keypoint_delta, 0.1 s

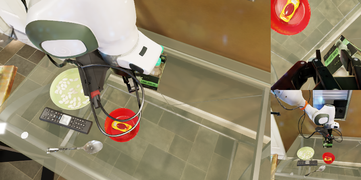R -16 474 268, 10 99 9, -31 -6 95, 41. Camera 633, 0 89 45, 100 0 0

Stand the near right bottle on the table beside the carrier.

R508477528515499509489502497
